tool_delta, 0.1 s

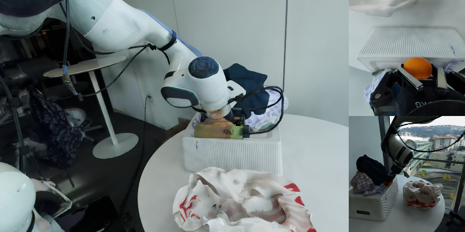R 126 389 666, 22 83 51, -93 2 37, 76. Camera 571, -7 40 91, 99 17 0

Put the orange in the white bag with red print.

R529506454496503501460
